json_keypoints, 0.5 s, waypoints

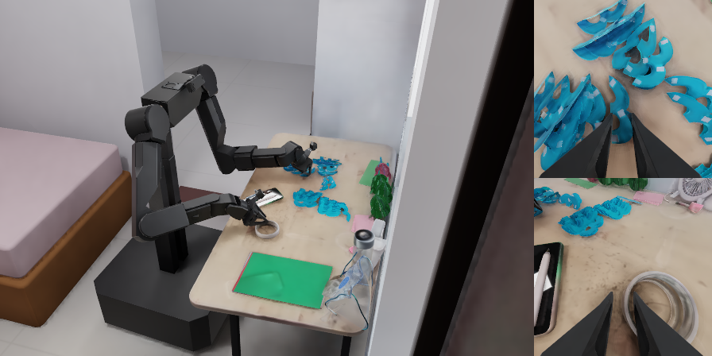R 409 -110 32, 66 46 -60, 57 -82 0, 29. L 470 289 18, 29 41 -87, 85 -53 3, 26. Camera 909 -1467 1216, -28 78 -56, 94 34 0
{"right": {"points": [330.4, -164.6, 103.3, 395.6, -89.7, 31.6, 423.3, -129.7, 31.5]}, "left": {"points": [435.5, 239.8, 121.8, 489.3, 276.5, 18.4, 450.1, 301.2, 17.2]}}

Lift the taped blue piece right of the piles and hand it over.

{"right": {"points": [326.6, -158.9, 107.2, 391.7, -83.3, 35.9, 420.1, -124.5, 35.7]}, "left": {"points": [426.8, 238.0, 170.5, 486.1, 263.1, 67.1, 456.6, 292.5, 65.7]}}
